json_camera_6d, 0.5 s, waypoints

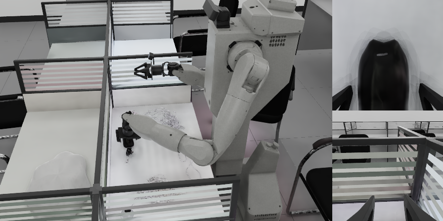R -168 -220 2064, -100 6 -2, -5 -56 83, 36. L -208 159 2020, -8 52 85, 98 -12 16, 82. Camera 1290, 0 -83 -56
{"right": {"position": [-0.168, -0.220, 2.064], "rotation": [-0.035, -0.827, -0.561, -0.048, -0.559, 0.828], "gripper": 0.036}, "left": {"position": [-0.208, 0.159, 2.020], "rotation": [-0.185, -0.843, 0.505, 0.979, -0.117, 0.165], "gripper": 0.082}}

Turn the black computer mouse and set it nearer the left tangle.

{"right": {"position": [-0.168, -0.220, 2.064], "rotation": [-0.037, -0.827, -0.561, -0.048, -0.559, 0.828], "gripper": 0.036}, "left": {"position": [-0.208, 0.160, 2.021], "rotation": [-0.186, -0.843, 0.505, 0.979, -0.118, 0.165], "gripper": 0.075}}
